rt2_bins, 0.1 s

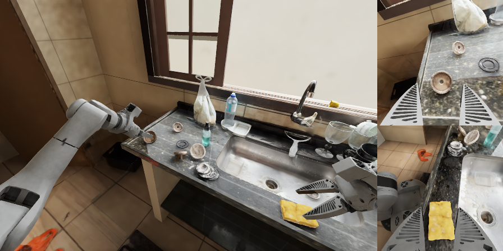R 344 -375 77, 18 54 -82, 95 -33 0, 82. L 715 267 112, 70 -18 -69, -47 -84 -26, 98. Base. Camera 51 23 583, 84 0 -55, 0 -100 0

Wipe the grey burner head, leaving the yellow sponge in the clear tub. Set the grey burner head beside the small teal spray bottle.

0 128 128 128 128 128 128 77 128 128 128 128 128 128 42 129 127 128
